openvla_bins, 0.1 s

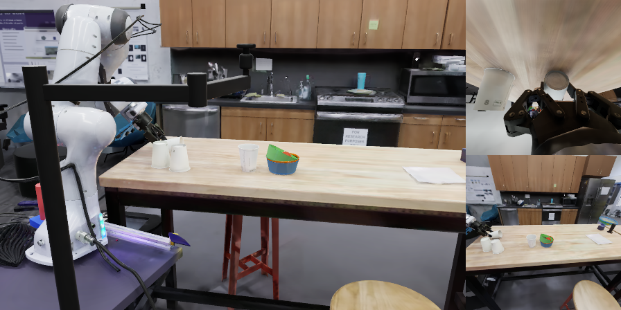R -284 -41 1636, 68 72 17, 8 -30 95, 60. Camera 481, 0 -96 -29

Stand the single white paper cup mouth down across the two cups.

128 128 128 127 128 128 177
